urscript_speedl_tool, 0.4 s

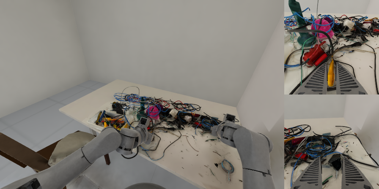R 490 563 521, 42 64 64, 83 0 -55, 66. L 48 587 526, 32 66 68, 91 0 -42, 25. Base. Camera 617, 0 49 87, 100 0 0

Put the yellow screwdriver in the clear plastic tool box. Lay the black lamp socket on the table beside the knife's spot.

speedl(in_tool([0.000, 0.000, 0.000, 0.00, 0.00, 0.00]), a=5) # right
rq_move(115) # right
speedl(in_tool([-0.010, -0.003, 0.008, 0.00, 0.00, 0.00]), a=5) # left
rq_move(198) # left
set_base([0.000, 0.000, 0.000])
